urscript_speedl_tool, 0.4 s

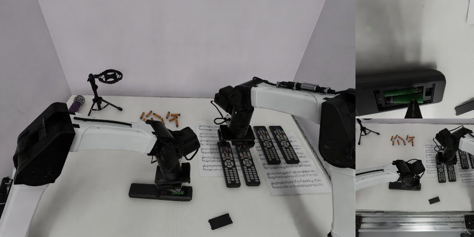R 198 577 510, 1 100 4, -100 1 -2, 62. L 14 628 386, 22 97 -1, 97 -22 -5, 0. Camera 670, 1 65 76, 100 -2 0

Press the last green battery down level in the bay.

speedl(in_tool([0.000, 0.000, 0.000, 0.00, 0.00, 0.00]), a=5) # right
rq_move(87) # right
speedl(in_tool([-0.004, -0.007, 0.028, 0.02, -0.04, 0.01]), a=5) # left
rq_move(255) # left
